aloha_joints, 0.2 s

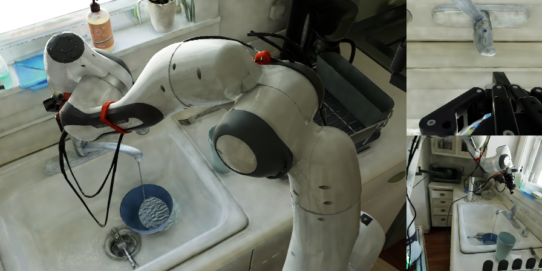R joints -5 17 10 -103 -24 145 40, 742 33 267, 46 -15 -88, 31 95 0, 2. Camera -56 425 1071, 44 -51 -74, -76 -65 0
[-0.088, 0.291, 0.181, -1.796, -0.423, 2.529, 0.705, 0.02]

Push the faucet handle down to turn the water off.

[-0.079, 0.309, 0.172, -1.768, -0.443, 2.531, 0.725, 0.02]
